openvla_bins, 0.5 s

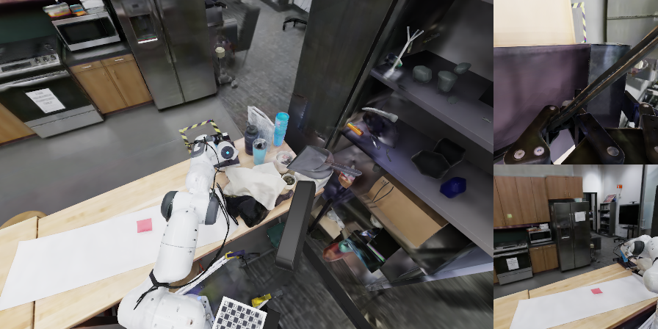R -167 -134 1385, -21 -22 95, -17 -95 -25, 49. Camera 1116, 0 -57 -82

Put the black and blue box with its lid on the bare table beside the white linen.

128 128 128 128 128 128 152
